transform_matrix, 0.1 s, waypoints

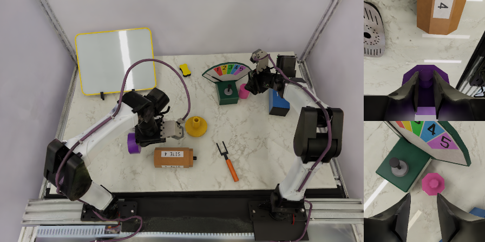R 487 -248 127, 65 51 -56, 63 -78 2, 38. L 218 169 145, 1 -8 -100, -100 -6 -1, 20. Camera -165 11 963, 50 3 -87, 0 -100 -3
right matrix: 0.429 0.628 0.649 0.487 0.363 -0.778 0.513 -0.248 0.827 0.015 -0.562 0.127; gripper: 0.038
left matrix: 0.060 -0.998 0.014 0.218 -0.995 -0.061 -0.076 0.169 0.076 -0.009 -0.997 0.145; gripper: 0.020

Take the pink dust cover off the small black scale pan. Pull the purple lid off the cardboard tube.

right matrix: 0.435 0.624 0.649 0.487 0.360 -0.781 0.510 -0.249 0.826 0.012 -0.564 0.127
left matrix: 0.000 -0.999 0.038 0.233 -0.992 -0.005 -0.125 0.181 0.125 -0.038 -0.991 0.137; gripper: 0.000
